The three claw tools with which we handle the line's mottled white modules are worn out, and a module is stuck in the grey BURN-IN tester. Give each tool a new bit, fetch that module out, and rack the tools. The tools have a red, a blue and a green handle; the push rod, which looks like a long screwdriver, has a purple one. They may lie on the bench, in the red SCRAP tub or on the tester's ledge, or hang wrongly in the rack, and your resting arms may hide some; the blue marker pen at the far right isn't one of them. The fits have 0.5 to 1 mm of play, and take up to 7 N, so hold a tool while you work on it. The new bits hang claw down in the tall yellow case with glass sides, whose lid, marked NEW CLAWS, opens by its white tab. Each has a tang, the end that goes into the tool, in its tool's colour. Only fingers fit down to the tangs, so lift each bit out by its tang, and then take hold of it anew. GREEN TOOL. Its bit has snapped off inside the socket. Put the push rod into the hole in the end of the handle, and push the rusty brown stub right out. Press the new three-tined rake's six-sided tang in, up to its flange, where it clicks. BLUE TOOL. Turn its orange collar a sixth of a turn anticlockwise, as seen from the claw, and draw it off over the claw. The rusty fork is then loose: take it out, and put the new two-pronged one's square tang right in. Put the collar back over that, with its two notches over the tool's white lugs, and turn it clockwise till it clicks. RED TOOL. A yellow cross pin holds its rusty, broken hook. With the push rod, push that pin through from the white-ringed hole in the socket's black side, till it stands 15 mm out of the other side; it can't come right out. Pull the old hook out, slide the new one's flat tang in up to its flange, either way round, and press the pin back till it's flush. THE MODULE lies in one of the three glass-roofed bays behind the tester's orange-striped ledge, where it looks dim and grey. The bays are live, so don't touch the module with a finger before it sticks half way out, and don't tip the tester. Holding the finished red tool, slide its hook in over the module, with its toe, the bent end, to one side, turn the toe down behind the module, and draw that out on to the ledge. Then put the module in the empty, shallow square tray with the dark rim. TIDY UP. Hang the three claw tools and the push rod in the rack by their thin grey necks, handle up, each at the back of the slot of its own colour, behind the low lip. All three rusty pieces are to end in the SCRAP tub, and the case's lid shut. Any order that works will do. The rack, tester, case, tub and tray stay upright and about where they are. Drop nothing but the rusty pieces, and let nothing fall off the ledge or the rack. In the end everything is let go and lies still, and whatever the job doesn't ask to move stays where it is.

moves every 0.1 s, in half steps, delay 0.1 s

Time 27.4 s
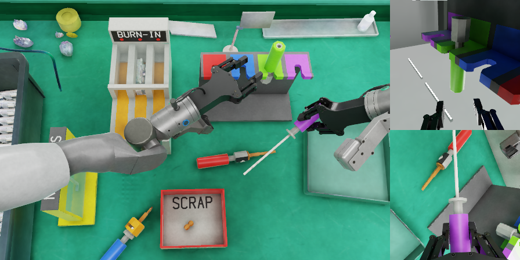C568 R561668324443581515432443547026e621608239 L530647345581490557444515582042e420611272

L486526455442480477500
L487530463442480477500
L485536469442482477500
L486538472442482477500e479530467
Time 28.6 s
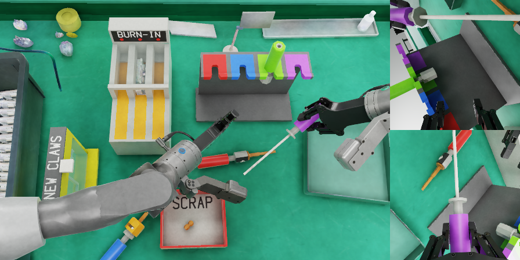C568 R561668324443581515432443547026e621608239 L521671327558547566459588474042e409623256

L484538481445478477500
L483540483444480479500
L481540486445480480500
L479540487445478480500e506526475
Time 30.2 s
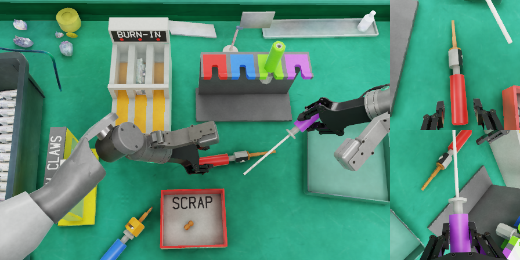C568 R561668324443581515432443547026e621608239 L511698314570571512517500401042e414634247

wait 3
L516518502
L528532503
L529536501
L523530502500502500500
L519522501
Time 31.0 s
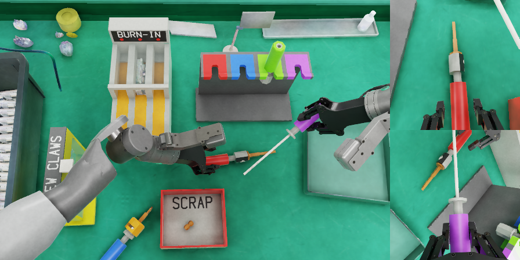C568 R561668324443581515432443547026e621608239 L516703315570570512517499401042e418636248

L515516503
L511512505
L509510504
L509510504
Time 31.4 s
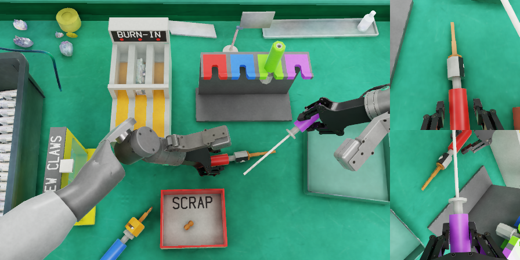C568 R561668324443581515432443547026e621608239 L519707315571570511517499401042e422637249

L508508503
L508508503
L508508503
L505504504502500501460
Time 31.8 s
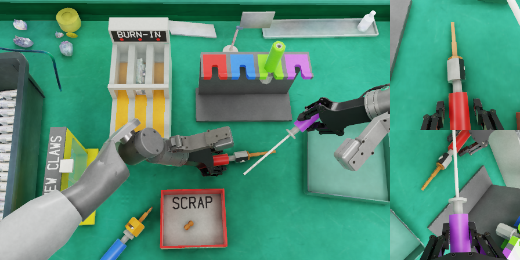C568 R561668324443581515432443547026e621608239 L521708315571570511517499401042e423638249

L500500503502500501460
L499500502502500501471
L499500502502500501475
L499500502502500501475
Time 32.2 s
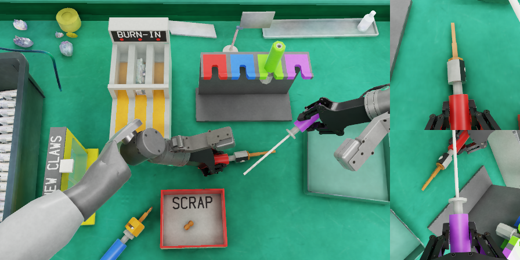C568 R561668324443581515432443547026e621608239 L521708315570570512517499401026e424638250

L500500500500500500475
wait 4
R496502492494506505490 L500486500
R489506485489512512490 L500470500
R482514467477526521490 L491434506512508494490
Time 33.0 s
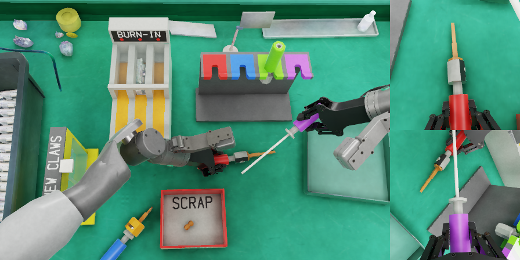C568 R560668323441579515435443550026e622608238 L521707315570571511517499401026e423637249

R474518454470536527490 L482406511522514487490
R473524445466538530490 L471404516530518483490
R471524444465538531490 L468412514534520480490
R473526443463540530490 L473440510525514486490
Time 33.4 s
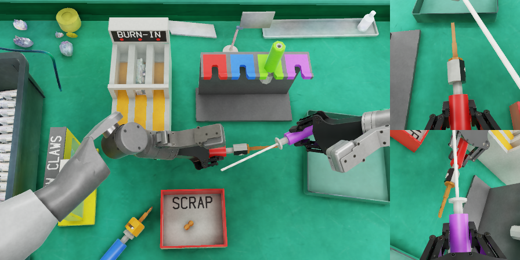C568 R554670315429568516464445576026e624607230 L517690316578561514507514401026e414634248

R473526443463540530490 L482464507515508493490
R471526441465540531490 L493482502507504498490
R471526441465538531490 L498492503
R471526439462538532490 L500496503
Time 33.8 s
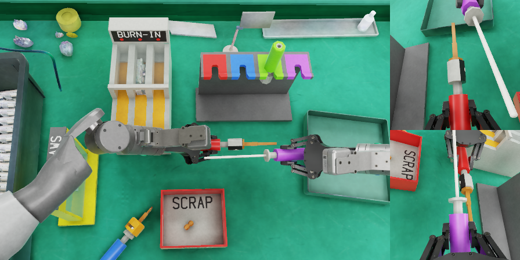C568 R547673304419553525506466594026e627604221 L514684317582556515502523403026e409632246

R471526439462538532490 L500496503
R469526437462538532490 L500496503
R469526437463538530490 L500496503
R469526437465540531490 L500496503
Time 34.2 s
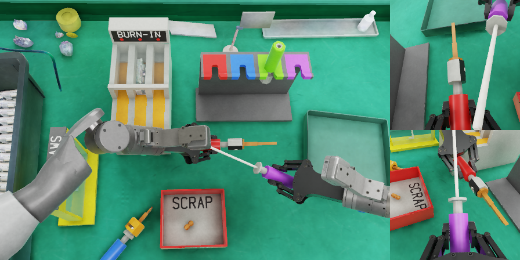C568 R542676296417542536536492593026e629602215 L514684317582556515502523403026e409632246

R467526436464538533490
R465524437462538534490
R463522438464540533490
R463520438464538533490
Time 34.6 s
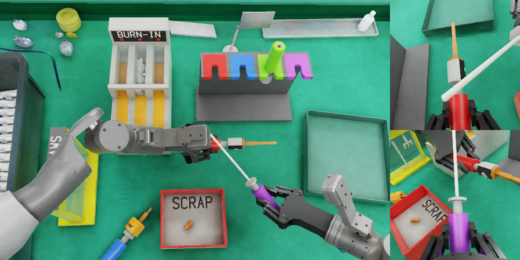C568 R536680286421534552560525576026e628603208 L514684317582556515502523403026e409632246

R463518438464538536490
R464518441464540536490
R464520441465540534490
R467516446469536529490
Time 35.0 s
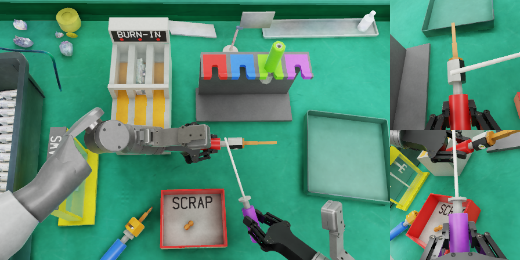C568 R530684276431531566569557546026e625609200 L514684317582556515502523403026e409632246

R472514454473530527490e469528445
R479508467481520519490e475520457
R488506479489514512490
R494500491495508506490
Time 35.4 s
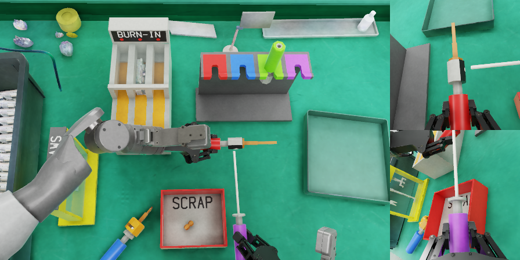C568 R525687268439532573565573522026e620613192 L514684317582556515502523403026e409632246

R496500495
hold
hold
R500514503
R502526504500500503490
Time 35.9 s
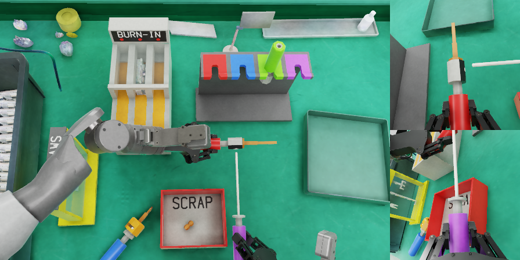C568 R525687267440532574564574519026e619614190 L514684317582556515502523403026e409632246

R504528505
R502518504
R498504509
R498496513
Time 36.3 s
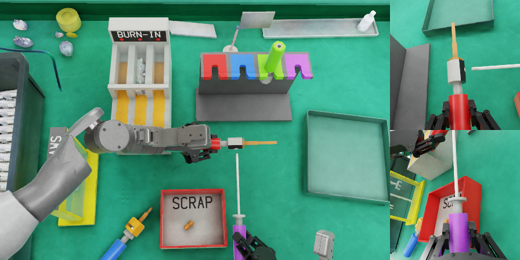C568 R526692269440532574563575519026e617617190 L514684317582556515502523403026e409632246

R498494516
R499496512
R498496509
R499496512
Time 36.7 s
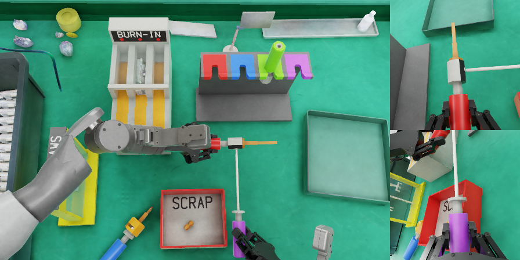C568 R526691270440532574563575519026e617617191 L514684317582556515502523403026e409632246

R498494516
R499494512
R500496507
R501496506 L501502496
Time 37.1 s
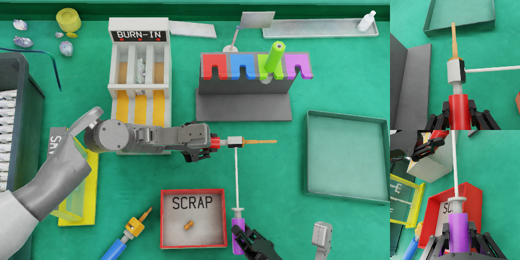C568 R525691272440532573563575519026e617618191 L514683318582556516502524403026e409632246

R501496506 L501502496
R501496506 L501502496
R501496506 L502502497
R500496503 L502502497
R500496503 L501502496
R500496503 L501502496
L500502497
L500504497
L500504497
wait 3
R502498504 L501502498
R501494508500500503490 L501502496
R502494511 L501502496
R500496510
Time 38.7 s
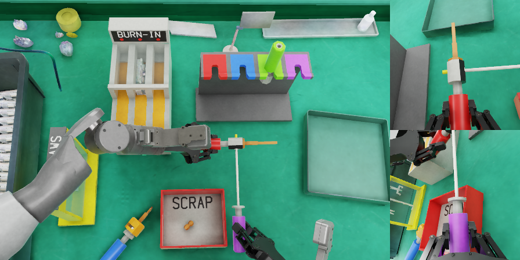C568 R526690273440531574562576519026e617617192 L514684317582556515502524403026e409632246

R500496510
R499496512
R498498509
R498498506
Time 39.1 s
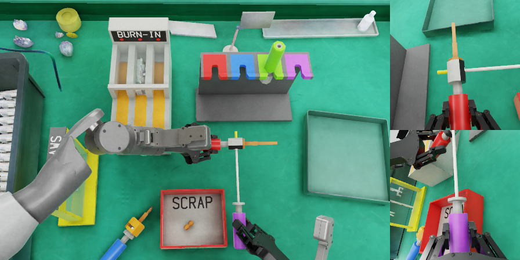C568 R526690275440531573562576519026e617618192 L514684317582556516502524403026e409632246

R499498504 L500500500
R499500502 L502498501
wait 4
R500502493 L502498501
R502506484 L500498503
R501508476
